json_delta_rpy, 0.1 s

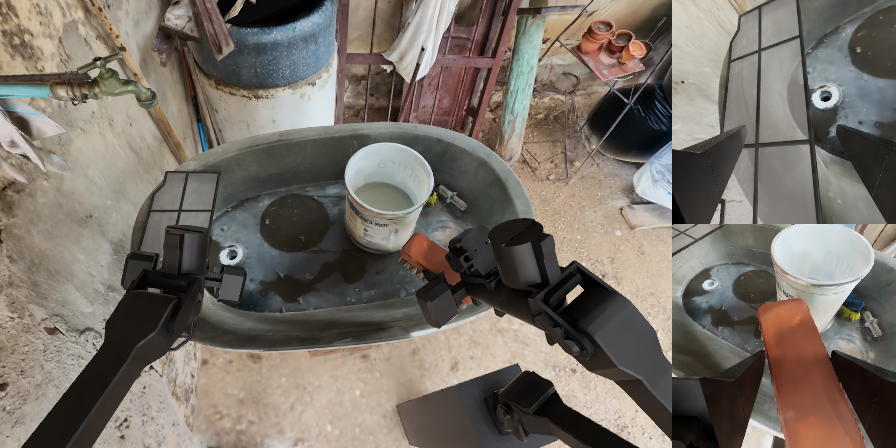R 242 -234 215, 67 20 -71, 29 -96 0, 57. L 399 185 146, 66 12 -74, -29 -87 -39, 86. Camera 74 3 767, 47 -15 -87, -30 -95 0

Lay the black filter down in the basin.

{"right": {"grip": 0.19}, "left": {"position": {"x": 2.3, "y": 0.9, "z": -1.9}, "rotation": {"roll": -0.1, "pitch": 0.0, "yaw": 0.2}, "grip": 0.99}}
